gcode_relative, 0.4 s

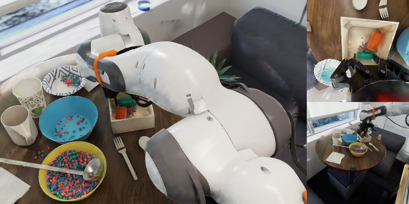R 726 -173 31, -2 -1 -100, 42 91 -2, 68. Camera 130 184 787, 53 -41 -74, -63 -78 -2

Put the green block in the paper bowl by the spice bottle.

G91 G1 X-0.4 Y-0.3 Z-0.3 A0.0 B0.0 C0.0 S68.0
